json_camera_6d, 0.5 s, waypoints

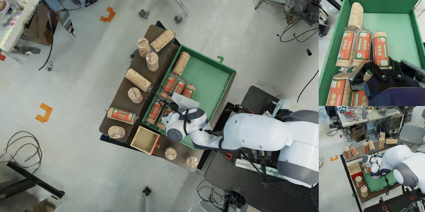R 138 -20 1194, 22 -41 88, 92 39 -5, 54. Camera 1225, 0 -12 -99
{"arm": {"position": [0.138, -0.020, 1.194], "rotation": [0.326, -0.822, -0.466, 0.919, 0.391, -0.046], "gripper": 0.054}}

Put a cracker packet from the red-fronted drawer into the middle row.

{"arm": {"position": [0.141, -0.019, 1.194], "rotation": [0.331, -0.826, -0.457, 0.916, 0.398, -0.055], "gripper": 0.015}}
